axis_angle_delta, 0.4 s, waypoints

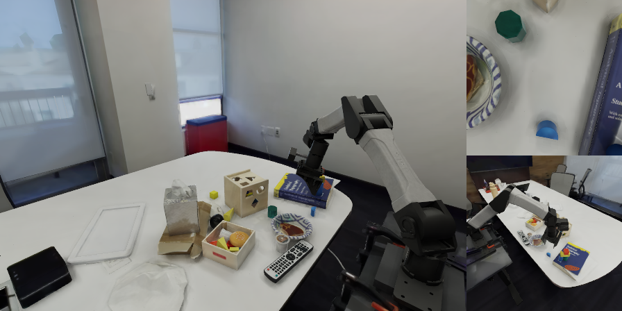R 359 -324 124, 23 13 -97, 40 -92 -3, 66. Camera 42 539 602, 61 -71 -36, -76 -65 -2

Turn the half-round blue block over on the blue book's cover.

position: 0.1 -0.3 -0.9; rotation: -0.44 0.89 -0.08 19.2; gripper: 6.6
